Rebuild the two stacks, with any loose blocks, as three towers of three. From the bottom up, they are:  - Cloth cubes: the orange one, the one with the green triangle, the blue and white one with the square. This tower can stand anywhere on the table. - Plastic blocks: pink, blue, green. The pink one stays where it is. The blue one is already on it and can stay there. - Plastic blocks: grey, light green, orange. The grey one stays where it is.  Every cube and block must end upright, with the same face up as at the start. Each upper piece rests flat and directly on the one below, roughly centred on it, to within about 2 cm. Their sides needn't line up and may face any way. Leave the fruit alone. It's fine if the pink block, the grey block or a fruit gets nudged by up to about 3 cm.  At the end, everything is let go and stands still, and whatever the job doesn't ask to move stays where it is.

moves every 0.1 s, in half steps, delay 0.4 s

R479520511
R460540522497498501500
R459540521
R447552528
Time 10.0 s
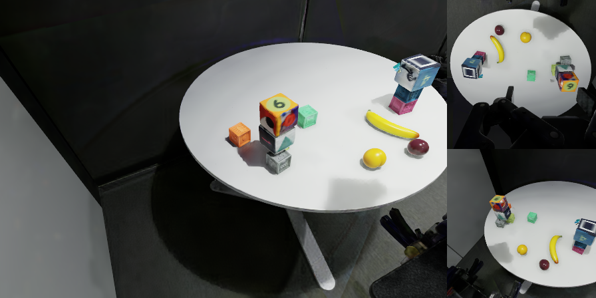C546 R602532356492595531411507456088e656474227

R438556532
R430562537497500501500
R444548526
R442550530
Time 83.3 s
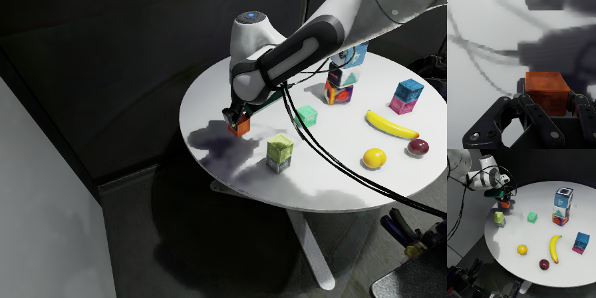C546 R503649416491599512420500440048e584533334

R500506500
R500504500
hold
hold
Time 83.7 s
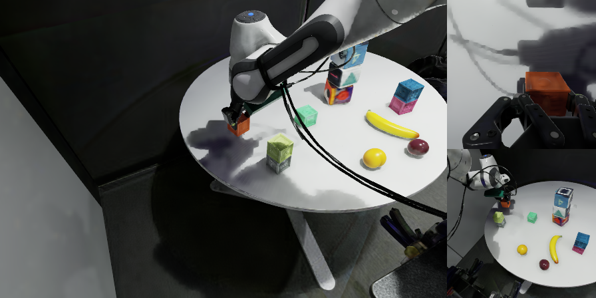C546 R502649417491599512420500440048e584533334

hold
hold
hold
hold
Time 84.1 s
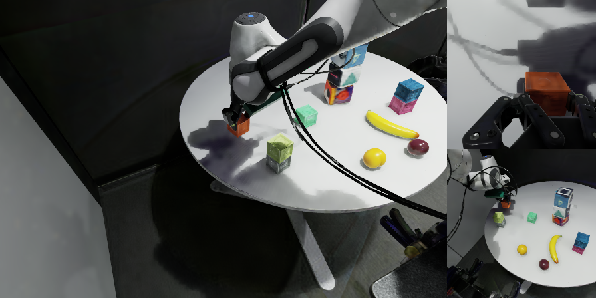C546 R502650417491599512420500440048e584534334

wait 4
R505468496
R511438490
R528408470
R550386446
R570392425
R585408412
R592428409
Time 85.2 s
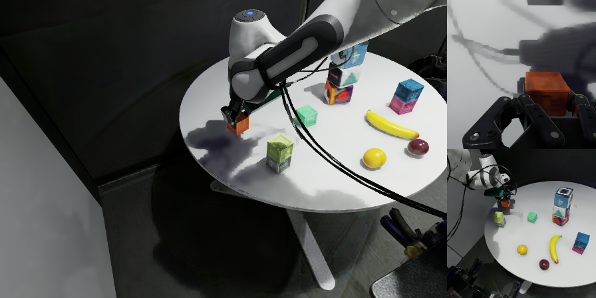C546 R502647417491599513420500440048e584531334

R597444405
R598454403
R594458405
R595464403
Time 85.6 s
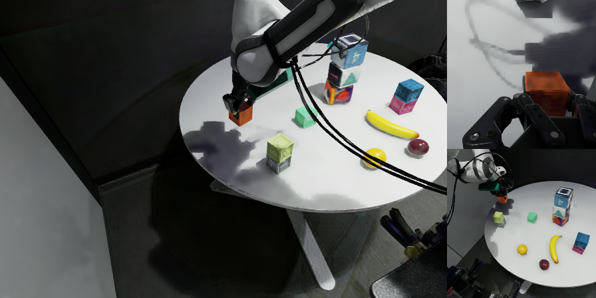C546 R505633412491599513420501440048e587515331

R593468402
R590472408
R575476429
R564490443
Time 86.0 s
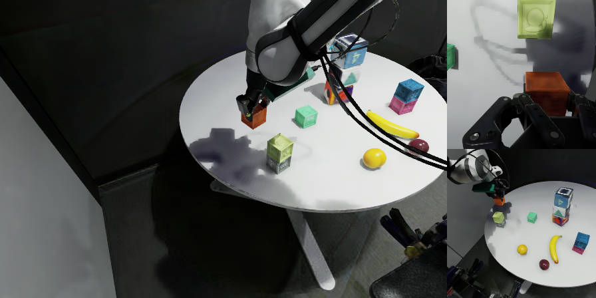C546 R515629401492599512420501440048e592500327

R553502455
R546510463
R542514467
R536510473
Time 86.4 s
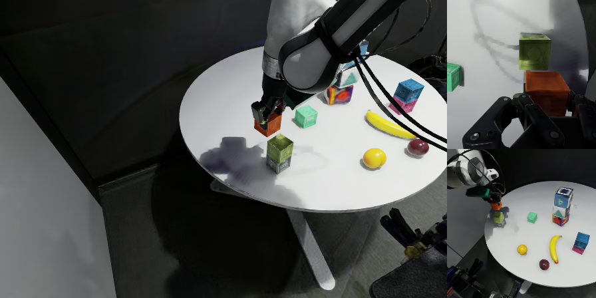C546 R523627391492599511420501440048e595491323

R529502480
R523500486
R518502490
R517504492
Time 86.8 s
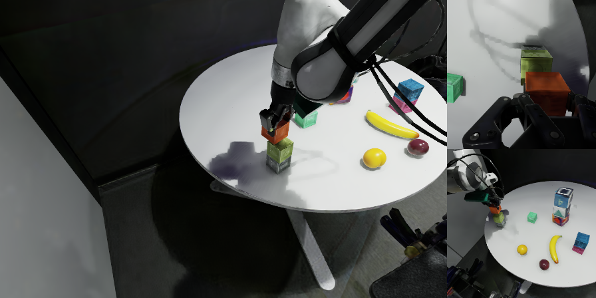C546 R528630387492599511420501440048e596489322

R515510491
R514510492
R511510493
R510506495
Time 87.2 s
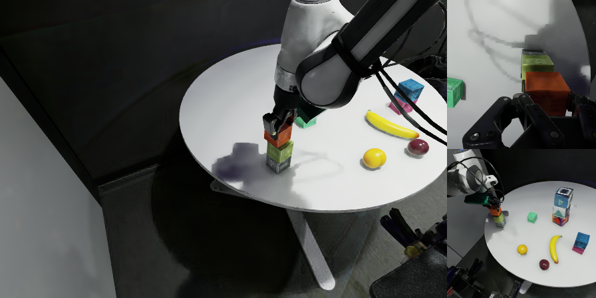C546 R529632385492599511420500440048e596489322

R509504496
R509502496
R509500496
R509500494
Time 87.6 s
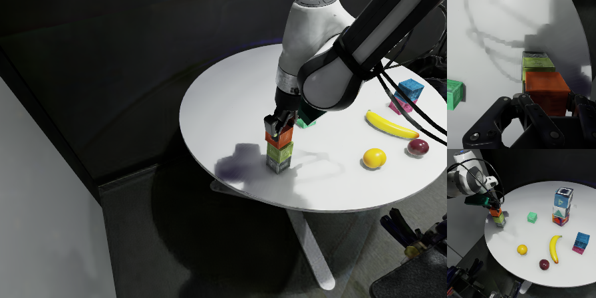C546 R530633385492599511420501440048e596490322

R506498494
R505496496
R505494496
R504494498
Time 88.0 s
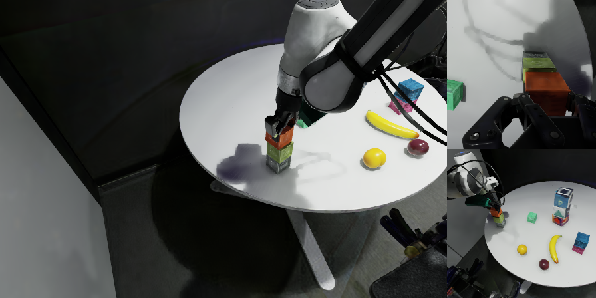C546 R530634385491599512420500440048e596490322

R504494498
R504494498
R501494498
R501496498
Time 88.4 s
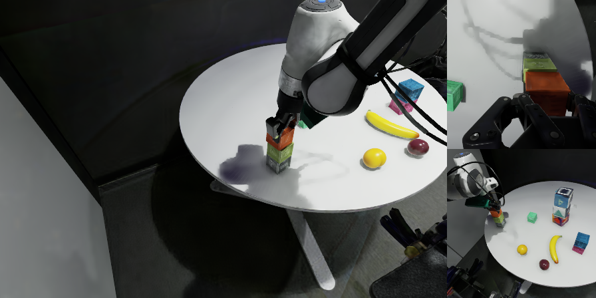C546 R531634385491599513420500440048e596490322

hold
hold
hold
hold
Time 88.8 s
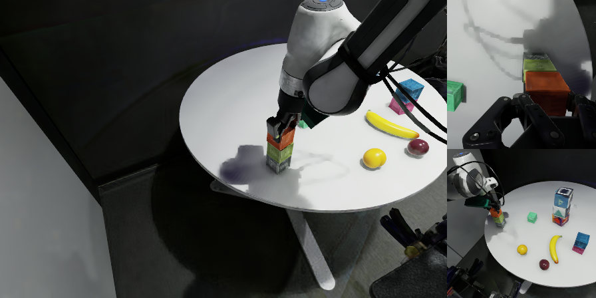C546 R531634384491599513420500440048e596489322

R500500500498500499531
R500500500498500499531
R500500500498500499531
R499498502498500499524
R500476500500500500514
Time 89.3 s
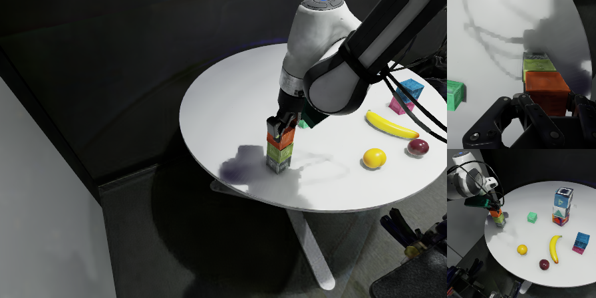C546 R531633384491599513420500440048e597489322

R501452498500500500505
R507424504498502499500
R513404510497504498500
R526418530494506499500
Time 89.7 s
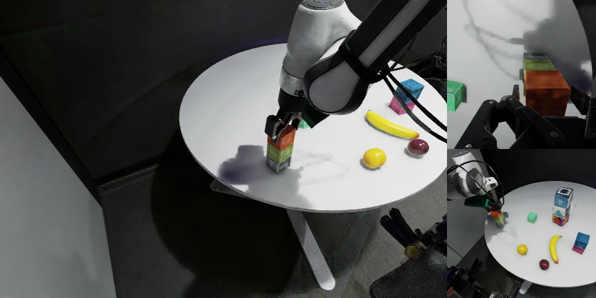C546 R531633384491599512420501440077e597488321

R536440548493508500500
R540466560493506500500
R540496572492504502500
R534516578492502502500
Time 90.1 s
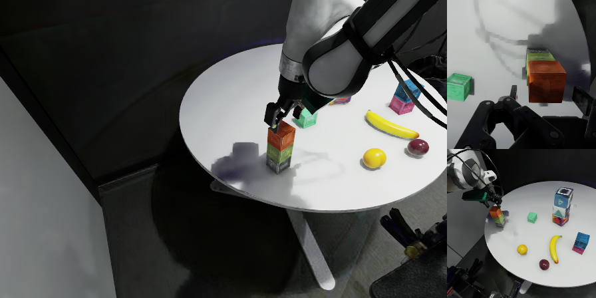C546 R532624387493599513419503441079e599484319

R529530582491502504500
R525544586491502504500
R521554591491502504500
R519560591491502504500
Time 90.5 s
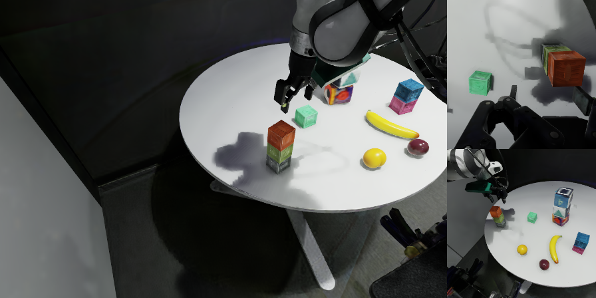C546 R540616395496599512416504446079e604481319

R519564591492502502500
R520566593492502502500
R520566593492502502500
R519570591492502505500
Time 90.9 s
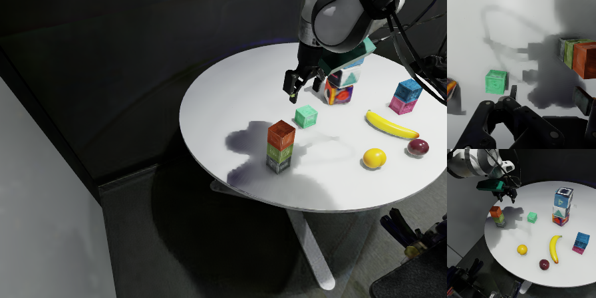C546 R548618406498599510414503449079e606485324

R519576591492504505500
R518580589492504505500
R514588579492502505500
R508590571492502505500
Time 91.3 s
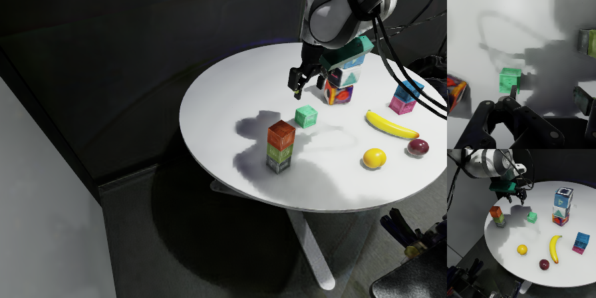C546 R554624417500600507412504452079e606492331

R503586560494500506500
R499578551494500506500
R495564542496498507500
R493558534497498505500
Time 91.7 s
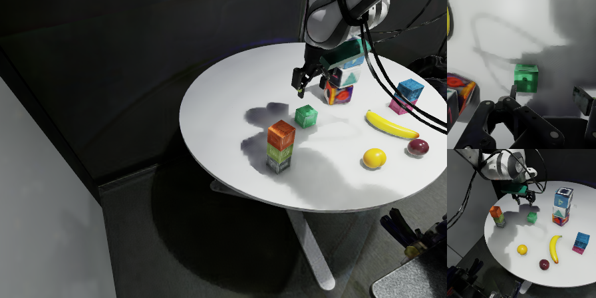C546 R559632427502600505410504456079e607502338

R491552525497498505500
R492548521497498505500
R492546516497498505500
R492546516497498505500
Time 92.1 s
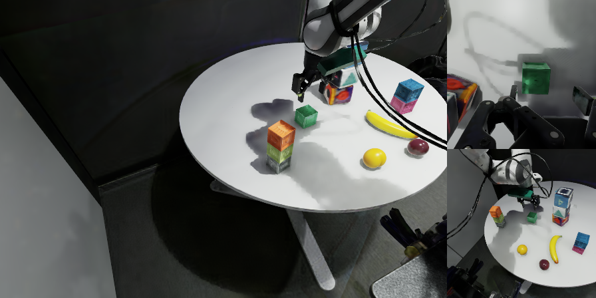C546 R561639433502600503409503458079e606511342

R493546515496500507500
R493546515496500507500
R493540515497498505500
R494534513497498505500
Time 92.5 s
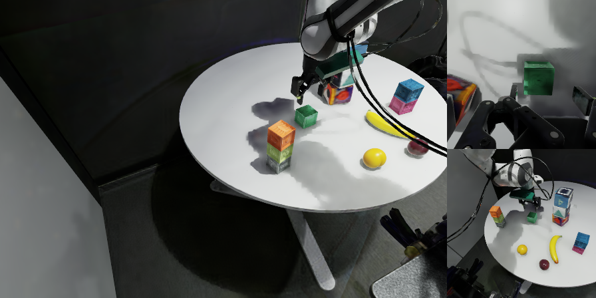C546 R561643434503600503409504458079e606515343

R493530512497498505500
R494526510499498506500
R494526510499498506500
R495526509499498506500
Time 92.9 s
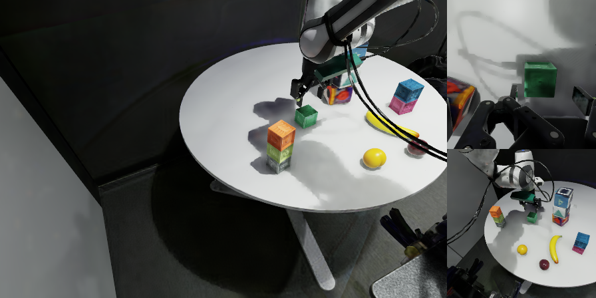C546 R561646435503600502409503459079e606517344

R495524509499496506500
R497518508
R497510508
R497502505
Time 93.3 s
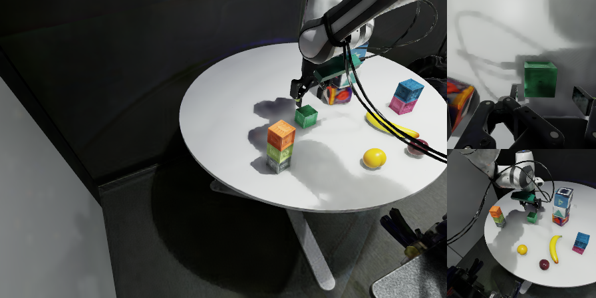C546 R561646435502600502409503459079e605519344

R494496501
R494494499
R495496497
R496496495
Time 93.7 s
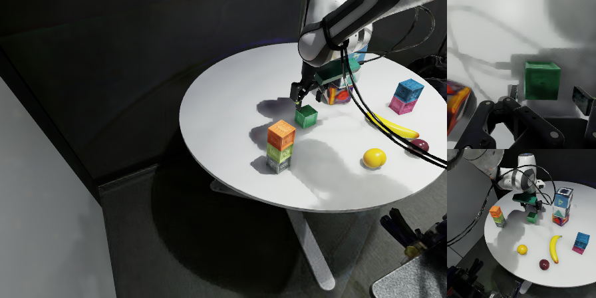C546 R561650436500600501409501458079e606522345

R498498496
R500498496
R502498497
R502498497
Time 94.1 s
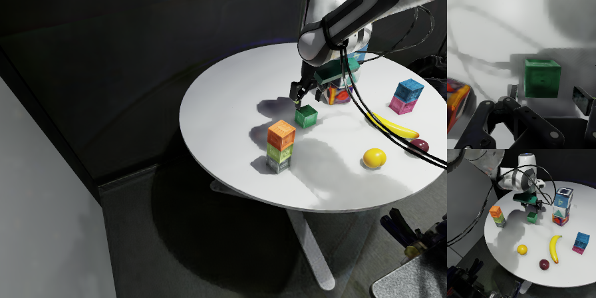C546 R561649437500600501410501457079e606522345

R502498497
R501518498
R501536503
R501554503
R499570506500498500500
R497570508
R496564510
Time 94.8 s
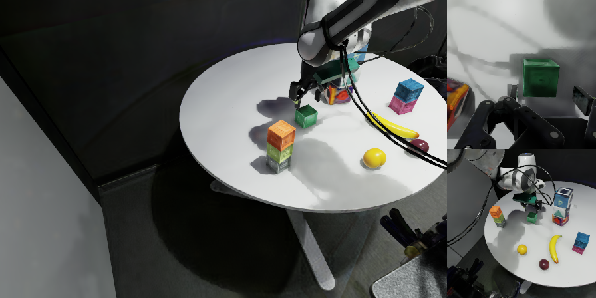C546 R560650436500600501410500457079e606523346

R497544512503498499492
R496526514503498499492
R495512516503498499460
R495506516503498499460
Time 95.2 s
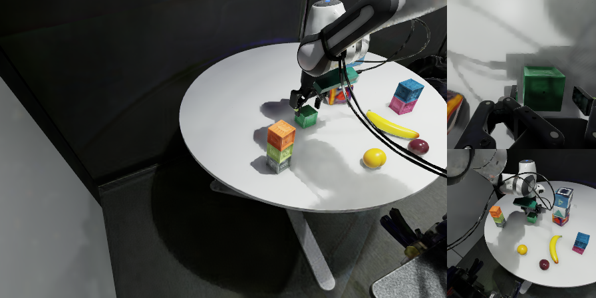C546 R561657435500600500410500457079e605527346

R496504514501498498460
R496508510501498498460
R500510504499498497460
R500510500499498497460
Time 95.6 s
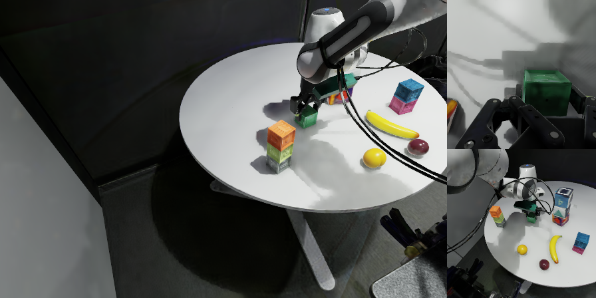C546 R561661435499600500410500457063e605530347

R500510500501498498460
R501510498
R501510498
R501510498
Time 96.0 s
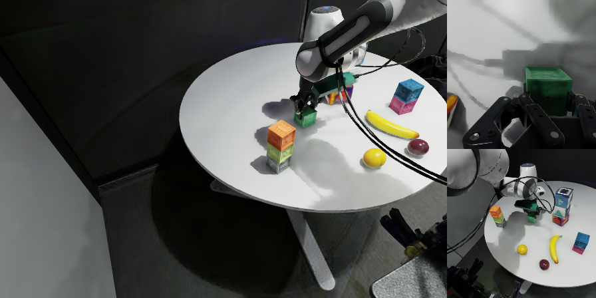C546 R560661436499600501410500457048e605531347

R501510498
R502494497
R504480493
R504444493
R504410493
R505414491
R509428482
R512452472495500497490
R516470467493500496490
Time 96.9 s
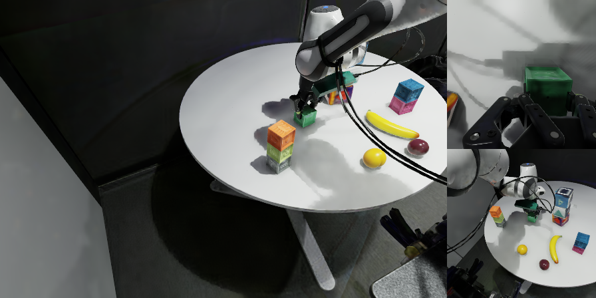C546 R560659437499600501410500456048e605531347

R514480469495500497490
R513480471
R512480472
R511484474
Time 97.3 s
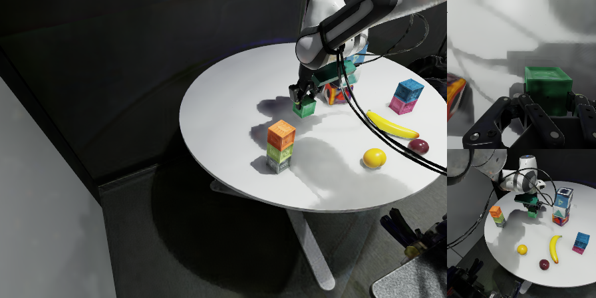C546 R559652440498600503410500456048e605526346

R512496477
R511506479
R508514486
R505514496
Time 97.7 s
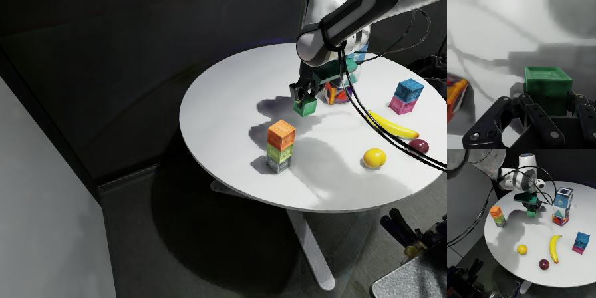C546 R559649438499600503410500456048e606524346

R502510504
R499504509
R496502510
R496502510
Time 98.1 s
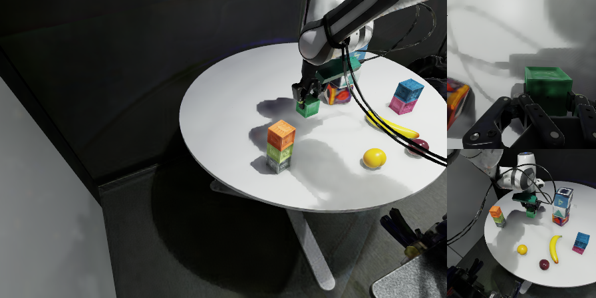C546 R561649435500600501410500456048e606520345

R495502509
R495504509
R496504507
R496504507
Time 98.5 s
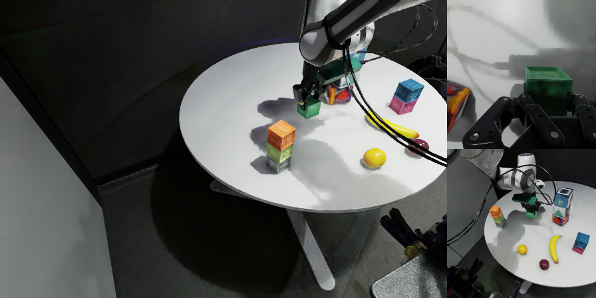C546 R561649435500600500410500456048e606520345

R497504505
R497504505
R498506503
R498506503
R499504502
hold
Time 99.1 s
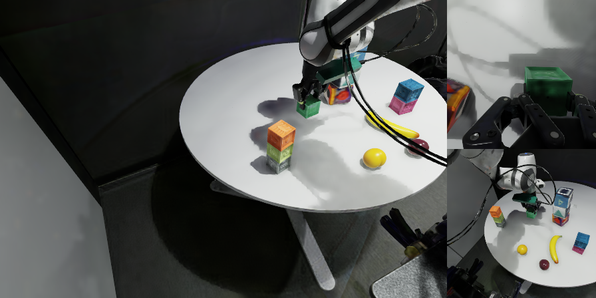C546 R561649435500600501410500456048e606520345

hold
hold
hold
hold
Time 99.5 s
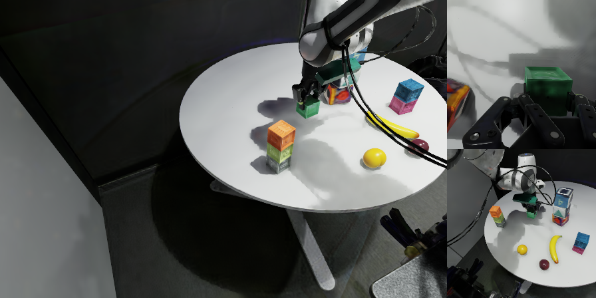C546 R561650436500600501410500456048e606521345

hold
R502464497
R506430499
R524390499
R544360494
R580356488
R610366481494498499490
R623402475492496497490
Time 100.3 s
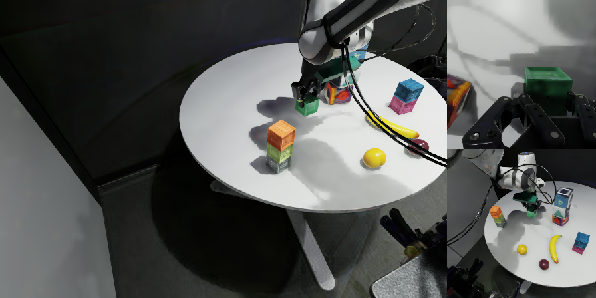C546 R560647438499600503410500456048e606519345

R624434471494494499490
R616458468494494499490
R609476468493494500490
R606482474494494501490
